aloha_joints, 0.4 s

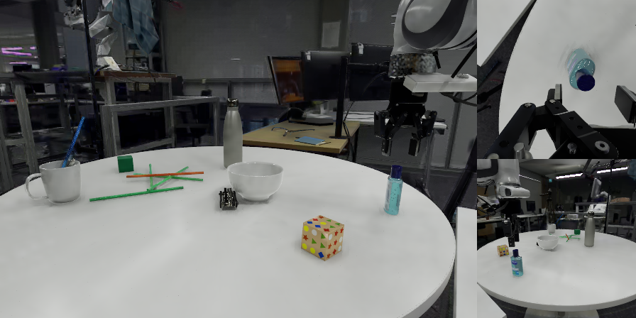R joints -25 -24 -6 -167 -2 143 20, 291 -165 148, 0 0 -100, 74 67 0, 62. Camera 198 598 302, 57 -78 -24, -81 -59 0
[-0.428, -0.420, -0.098, -2.909, -0.040, 2.490, 0.356, 0.71]

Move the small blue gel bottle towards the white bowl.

[-0.418, -0.288, -0.101, -2.937, -0.028, 2.652, 0.350, 0.71]
